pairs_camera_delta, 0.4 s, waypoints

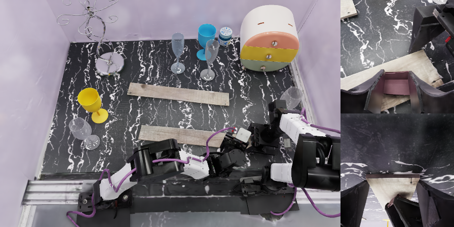R 320 119 1005, -14 45 88, -13 87 -47, 69. L 264 105 990, 48 -62 62, 87 42 -25, 36. Camera 962, -3 -47 -88

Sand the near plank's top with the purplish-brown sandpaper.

R: position x=+4 y=+7 z=+8 rotation rx=-0.7 ry=+1.9 rz=-0.1 grip=-18 | L: position x=-61 y=+0 z=+15 rotation rx=+1.9 ry=-7.1 rz=+1.2 grip=-36
